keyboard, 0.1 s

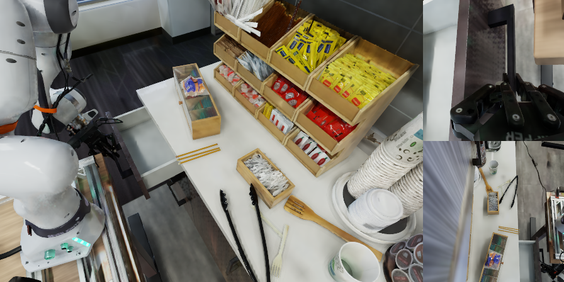R -411 821 576, 58 78 -23, -77 43 -48, 16. Camera 708, 0 78 63, 100 0 0

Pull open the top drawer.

> d1 w1 x16
